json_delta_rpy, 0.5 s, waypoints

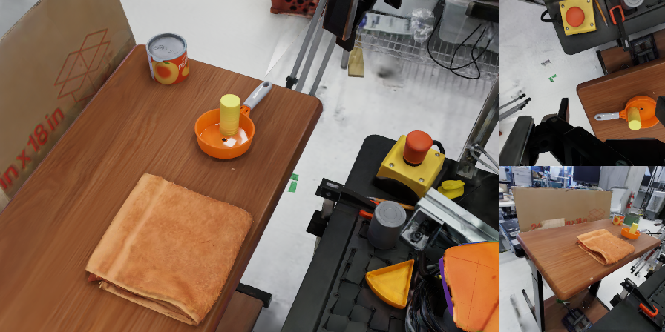R 357 -175 248, 3 -10 -99, 30 95 -9, 88. Camera 233 408 735, 26 -54 -80, -90 -43 0

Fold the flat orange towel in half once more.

{"arm": {"position": {"x": 15.0, "y": 43.6, "z": -11.1}, "grip": 0.43}}
